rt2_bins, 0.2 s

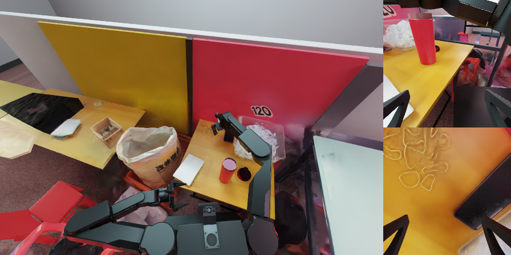R 634 -178 76, 8 3 -100, 30 -95 0, 99. L 209 95 96, 10 -99 -12, -100 -10 -1, 99. Camera -68 70 942, 66 -3 -75, -6 -100 -1

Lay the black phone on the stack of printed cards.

0 132 119 102 132 129 123 0 128 128 128 128 128 128 1
